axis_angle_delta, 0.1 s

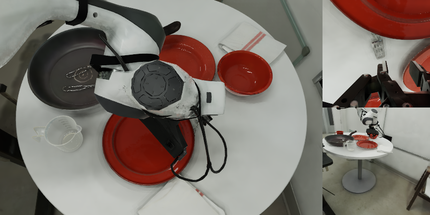R 812 -56 69, 33 34 -88, -60 80 8, 40. Camera 694 -344 640, 4 45 -89, 100 -7 1

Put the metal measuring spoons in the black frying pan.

position: 2.1 -0.5 -0.7; rotation: -0.60 -0.39 0.70 7.9; gripper: 3.9
